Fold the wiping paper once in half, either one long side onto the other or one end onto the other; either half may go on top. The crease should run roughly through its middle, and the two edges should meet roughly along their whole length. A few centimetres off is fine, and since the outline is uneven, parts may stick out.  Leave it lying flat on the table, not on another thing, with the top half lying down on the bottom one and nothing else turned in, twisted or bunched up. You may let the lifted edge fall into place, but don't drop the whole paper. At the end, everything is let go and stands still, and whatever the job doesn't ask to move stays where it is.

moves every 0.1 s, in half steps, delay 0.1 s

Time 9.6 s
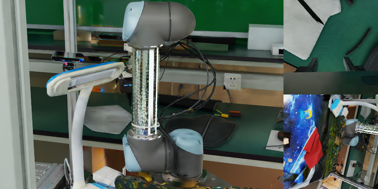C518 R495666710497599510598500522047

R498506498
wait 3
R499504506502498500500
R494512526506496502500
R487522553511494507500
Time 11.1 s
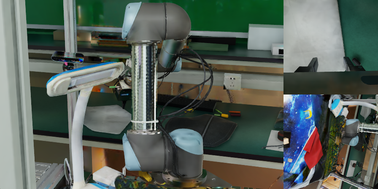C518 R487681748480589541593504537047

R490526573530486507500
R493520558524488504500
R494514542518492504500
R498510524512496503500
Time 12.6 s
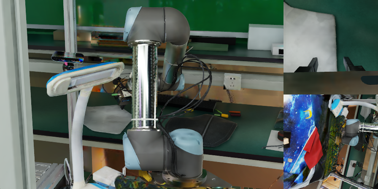C518 R485685761472579555589500545047

R500506500
R500506498
R500504498
R500504498
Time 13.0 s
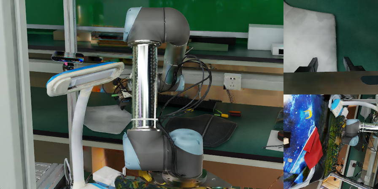C518 R485686761472579555589500545047

R500506500
R500506500
R500506500
R500504498
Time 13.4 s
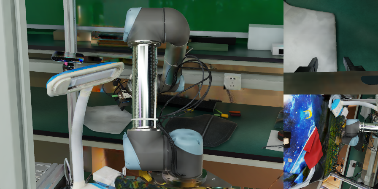C518 R485687761472579555589500545047

R500506498
R500506498
R500506500
R500506500
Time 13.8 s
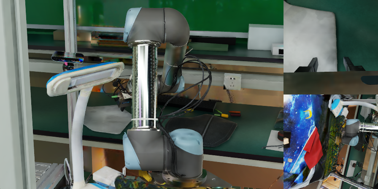C518 R485688761472579555589500545047

R500506498
R500506498
R500508498
R500508500
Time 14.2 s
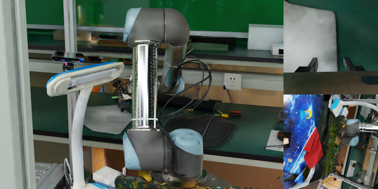C518 R485689761472579555589500545047

R500506500
R500504500
R500504500
R500506498
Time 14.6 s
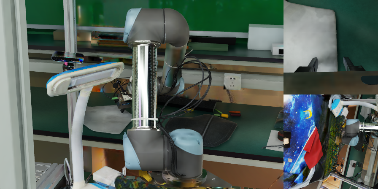C518 R485690761472579555589500545047

R500506498
R500506498
R502506500
R502506500
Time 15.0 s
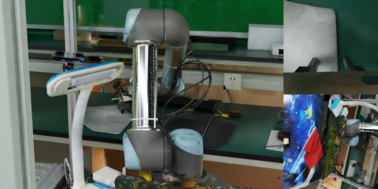C518 R485690761472579555589500545047

R502508498
R500508498
R500500500
hold
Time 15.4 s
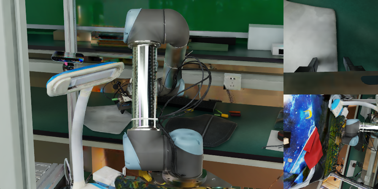C518 R485691762472578556589500545047

R500498498
R500496498
R500496498
R500498498502500500460
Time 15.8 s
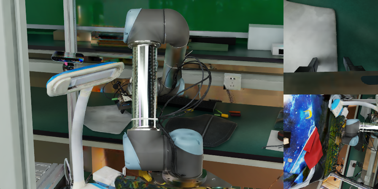C518 R485691761472579555589500545047

R500498498502500500460
R500500498502500500465
R500500500500500500484
R500498500500500500492
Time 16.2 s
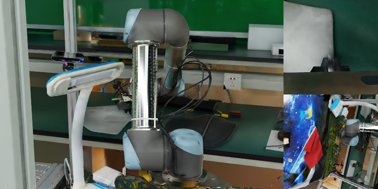C518 R485690761472578556589500545008

R500498500500500500492
R500498500500500500492
R500488500
R500478500
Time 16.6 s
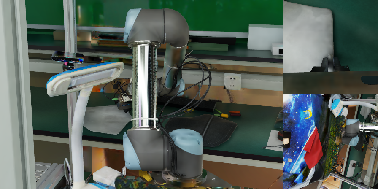C518 R485690761472578556589500545008

R494450498
R490430495
R485416487
R481420482
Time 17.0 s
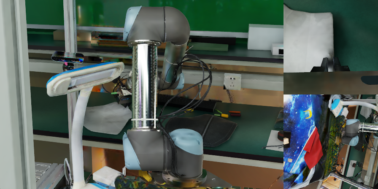C518 R484679760472578556589500545008

R476424474
R472426470
R474442470
R476458474
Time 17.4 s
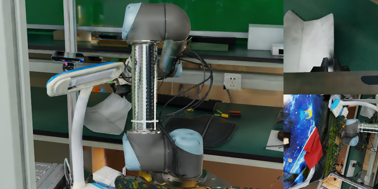C518 R479666755472578556589500545008

R485482485
R493492493
hold
hold
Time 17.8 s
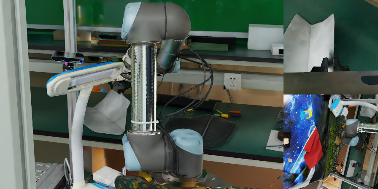C518 R478664754472578556589500545008

hold
R491496493
R483490487
R475484482
R479484484
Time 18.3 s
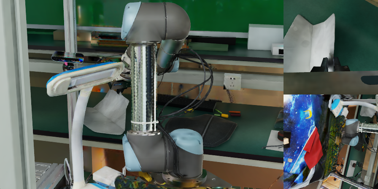C518 R475662752472578556589500545008

R475488484
R475492484
R469492483
R475494486
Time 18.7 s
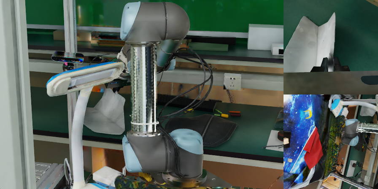C518 R471661749472578556589500545008

R473494486
R473496486
R469496483
R473496486
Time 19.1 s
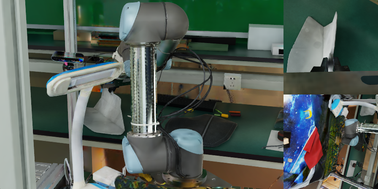C518 R466660747472578555589500545008

R473498486
R473502486
R469504485
R473506486
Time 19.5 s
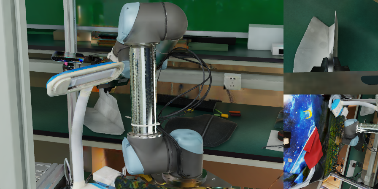C518 R461660744472578556589500545008

R473508486
R473510486
R471514486
R475514486
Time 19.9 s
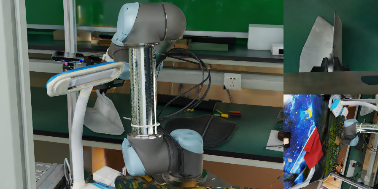C518 R456661742472578556589500545008

R475516486
R475516486
R473518486
R477516488
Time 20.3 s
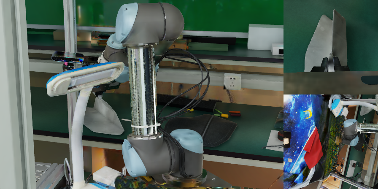C518 R451663739472578556589500545008

R477520488
R477522488
R477524488
R479522488
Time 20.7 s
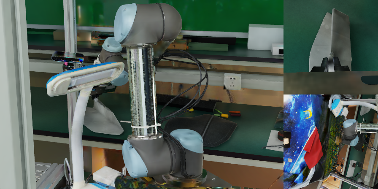C518 R447666737472578556589500545008

R481524488
R481526488
R481528490
R483526491
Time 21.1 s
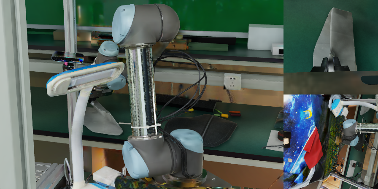C518 R444670736472578556589500545008

R485526491
R487526491
R487526493
R489524493
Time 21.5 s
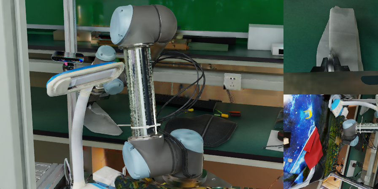C518 R441674734472578556589500545008

R489522493
R493522493
R492520495
R494518498
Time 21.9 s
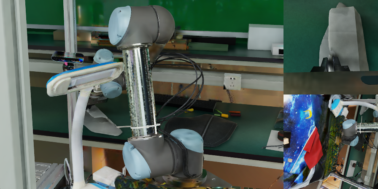C518 R440678733472578556589500545008

R494516498
R496516498
R496516496
R496514496
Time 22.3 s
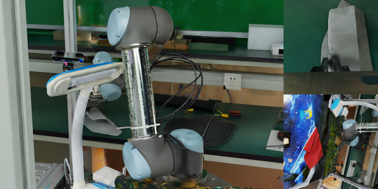C518 R439680733472578556589500545008

R496512496
R498510498
R498510498
R498510498
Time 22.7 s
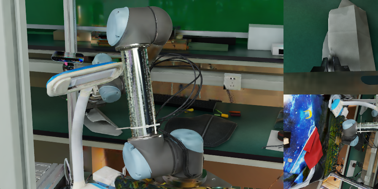C518 R438681733472578556589500545008

R498510498
R498508498
R498508498
R498508498
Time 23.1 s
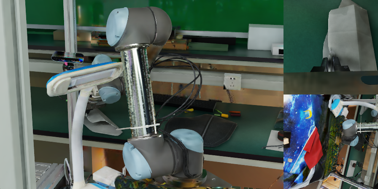C518 R438682733472578556589500545008

R498510498
R498510498
R498510498
R500508498
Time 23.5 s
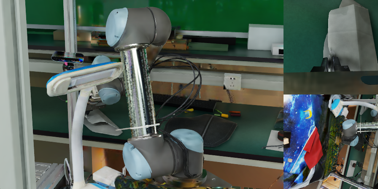C518 R438684733472578556589500545008

R500508498
R500508498
R498508498
R498506498
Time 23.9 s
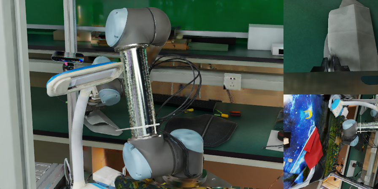C518 R438684733472578556589500545008

R498506498
R500504498
R500504498
hold
R500502498500500500527
R500502498500500500527
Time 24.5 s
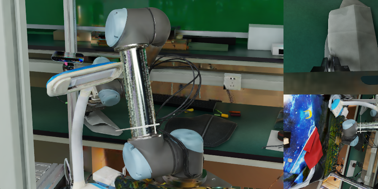C518 R438685732472578556589500545014

R500502500500500500520
hold
hold
hold
